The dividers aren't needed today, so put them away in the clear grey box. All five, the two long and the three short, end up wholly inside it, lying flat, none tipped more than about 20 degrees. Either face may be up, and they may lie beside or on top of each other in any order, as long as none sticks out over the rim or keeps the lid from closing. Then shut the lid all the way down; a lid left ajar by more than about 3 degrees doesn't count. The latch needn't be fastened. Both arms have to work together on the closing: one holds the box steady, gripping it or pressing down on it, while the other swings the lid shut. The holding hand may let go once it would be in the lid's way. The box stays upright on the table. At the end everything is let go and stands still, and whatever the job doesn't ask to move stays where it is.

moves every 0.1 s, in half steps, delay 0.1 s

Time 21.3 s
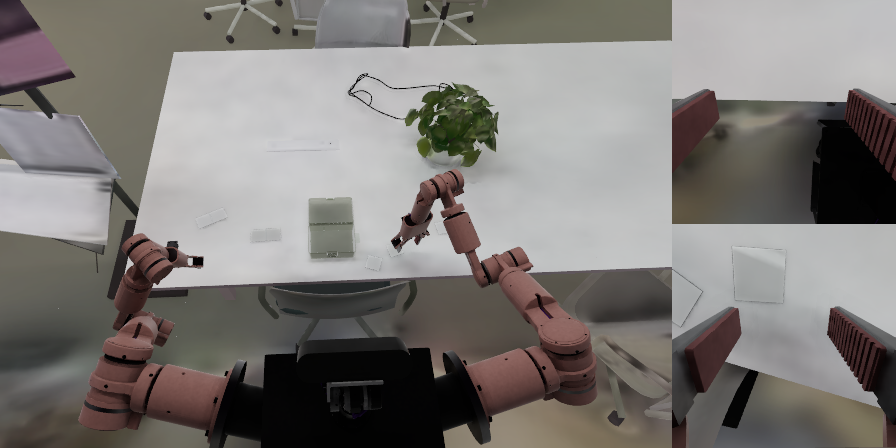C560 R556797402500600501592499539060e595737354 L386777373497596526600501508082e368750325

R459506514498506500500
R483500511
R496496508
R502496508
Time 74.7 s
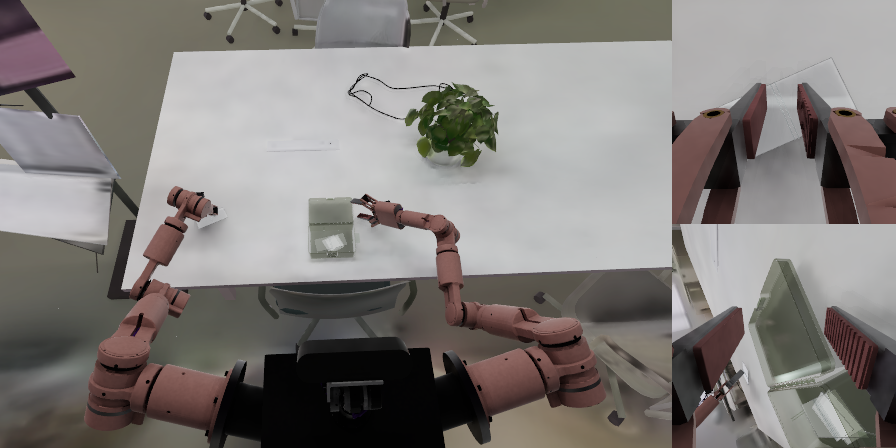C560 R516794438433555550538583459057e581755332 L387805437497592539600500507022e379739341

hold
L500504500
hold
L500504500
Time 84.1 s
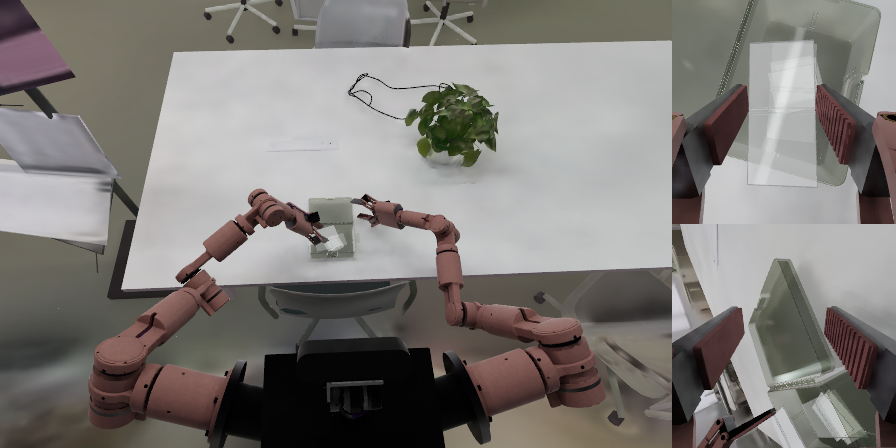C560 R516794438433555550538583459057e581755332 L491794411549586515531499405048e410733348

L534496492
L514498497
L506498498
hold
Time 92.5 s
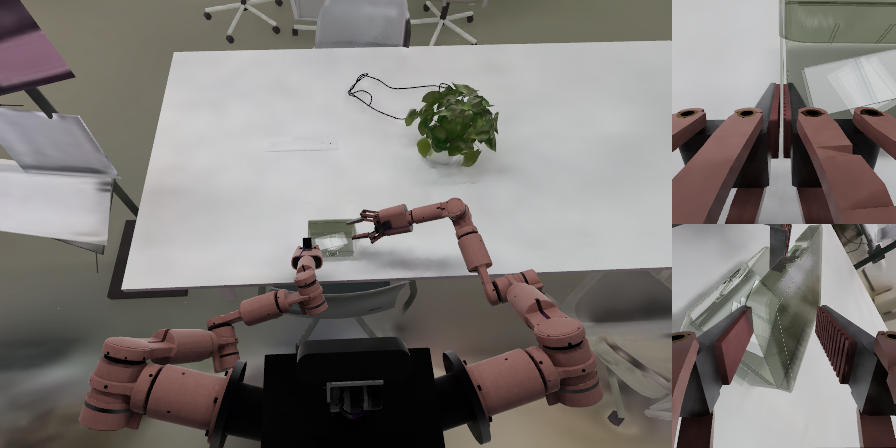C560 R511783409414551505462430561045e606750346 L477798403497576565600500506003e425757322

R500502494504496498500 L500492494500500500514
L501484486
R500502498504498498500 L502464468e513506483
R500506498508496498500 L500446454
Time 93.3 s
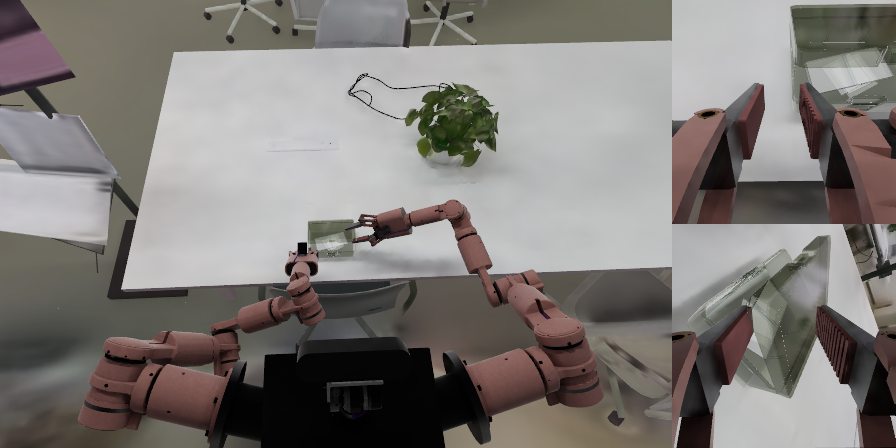C560 R510785406416554504454425548045e607751345 L473784391497576565600500505029e427758319

R498512492514492495500 L443470483500500500523
R498512492514492495500 L453474488500500498514
R504510492510492497500 L466482490500500500513
R510506497506494498500 L480490495500500500506e503506488
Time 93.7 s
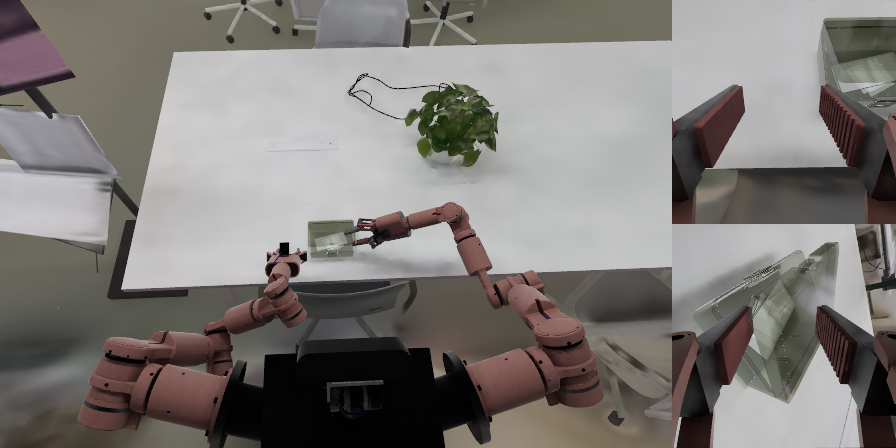C560 R510788405418556504449422537045e608751344 L462778388497576564600500505054e422760319

R524502499 L492496498e509506486
R536500502
R532500502
R522500501
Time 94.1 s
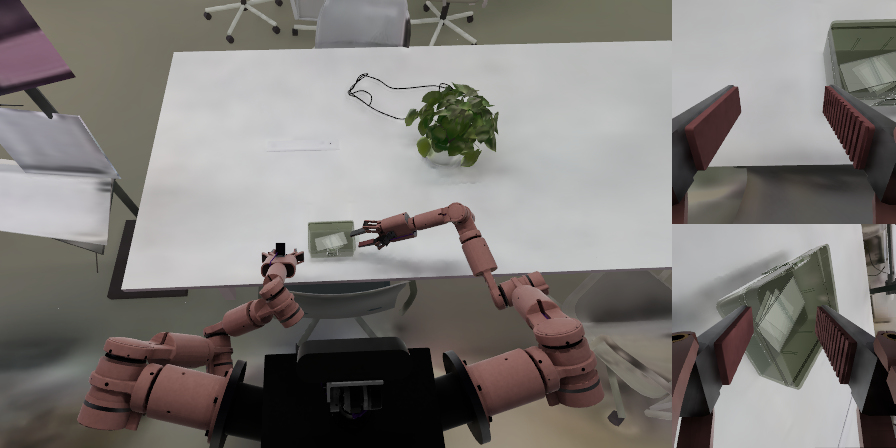C560 R516789404418558504447423534045e611752344 L460777387497576564600500504058e422761317

R510500501
hold
hold
hold
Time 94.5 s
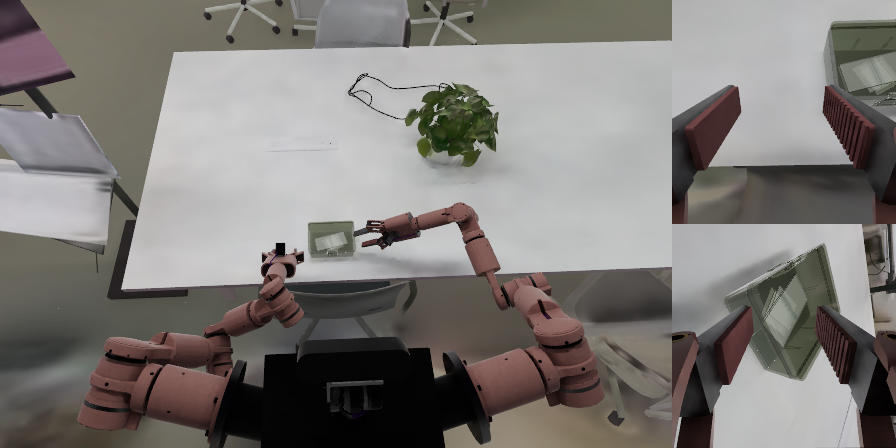C560 R517789404418558504447423534045e613752343 L460777387497576564600500504058e422761317

R508496498500500500505
R514490499500500500505
R530476498500500500508
R544464494500500500506
R550462497502500500508
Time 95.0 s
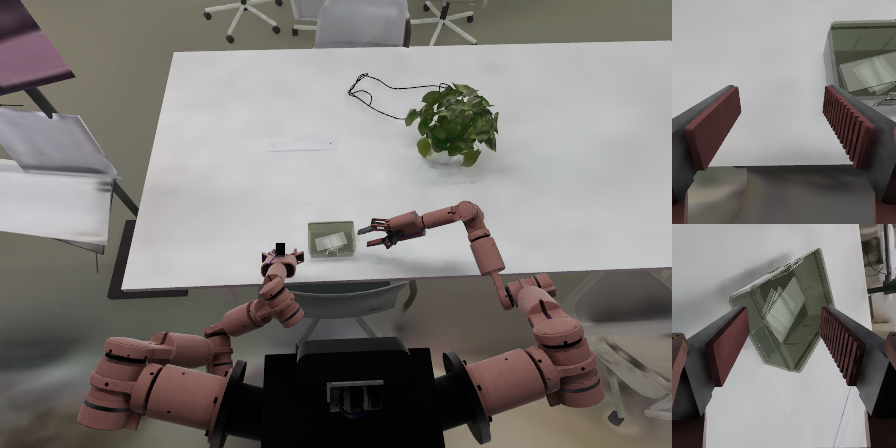C560 R522785403418557503447422534052e616752343 L460777387497576564600500504058e422761317

R550462497502500500506
R536474498500502498505
R522484499
R510492499
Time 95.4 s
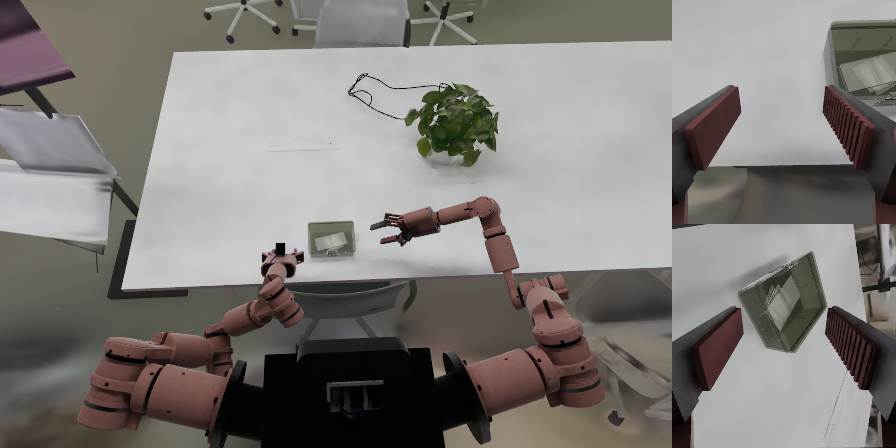C560 R531778403418558504447422534058e622751343 L460777387497576564600500504058e422761317

R504500500
hold
hold
hold
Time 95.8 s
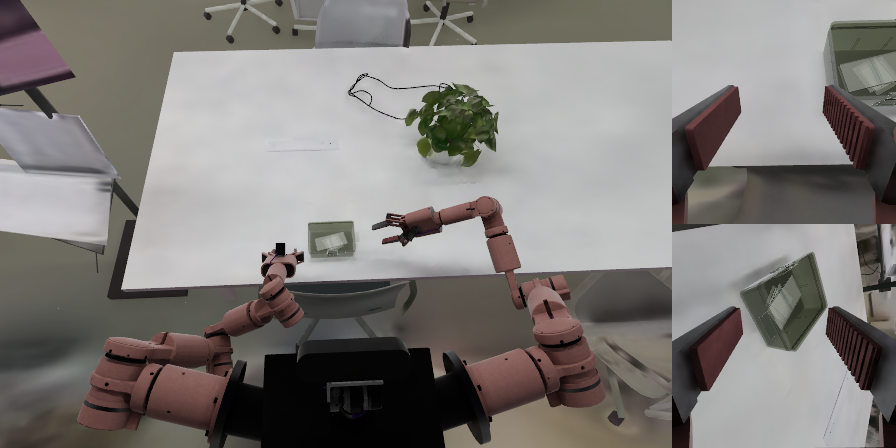C560 R531778403419558504447423534059e623751343 L460777387497576564600500504058e422761317

hold
hold
hold
hold
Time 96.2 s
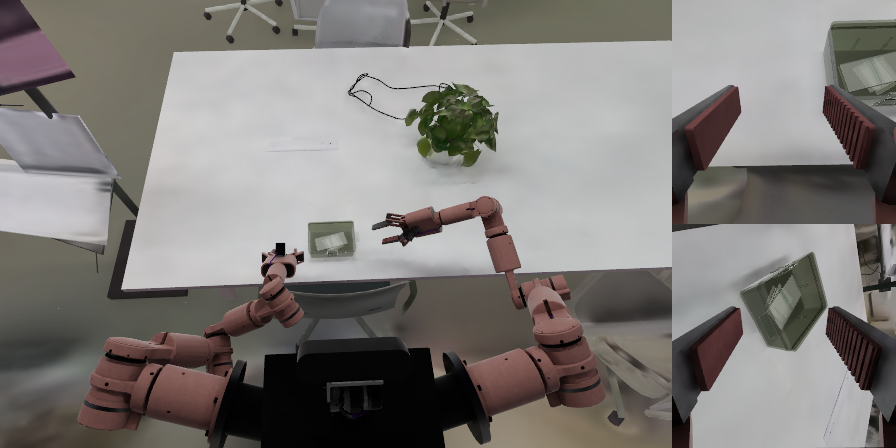C560 R531778403419558504447423534059e623751343 L460777387497576564600500504058e422761317

hold
hold
hold
hold
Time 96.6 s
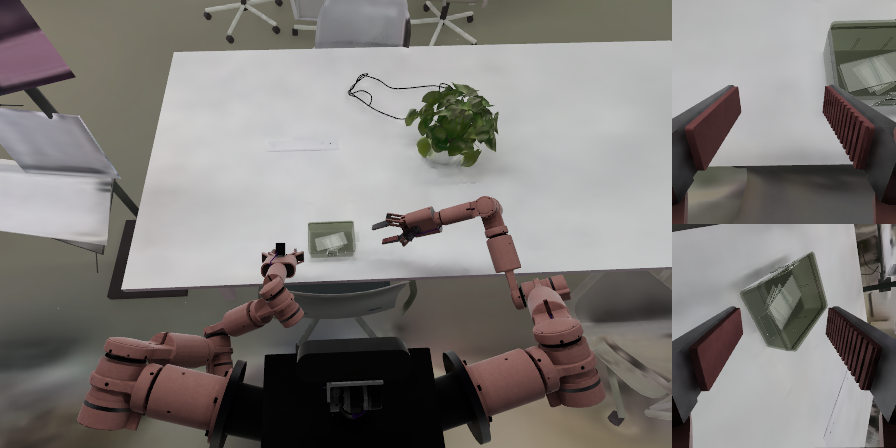C560 R531778403419558504447423534059e623751343 L460777387497576564600500504058e422761317

hold
hold
hold
hold
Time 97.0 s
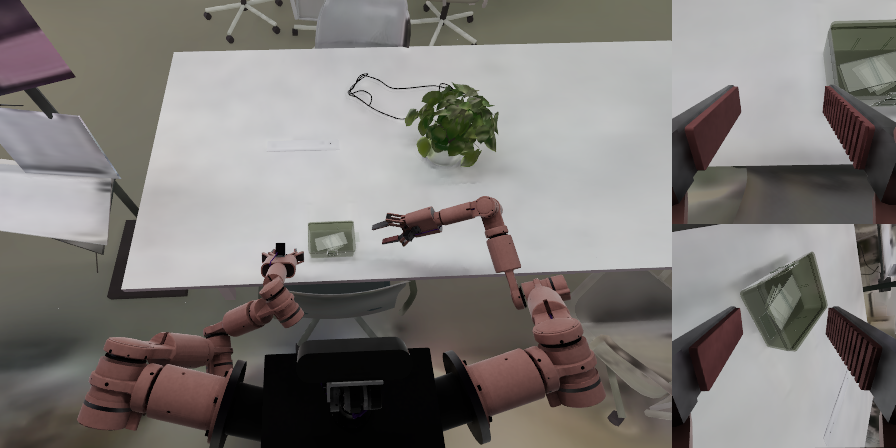C560 R531778403419558504447423534059e623751343 L460777387497576564600500504058e422761317

done
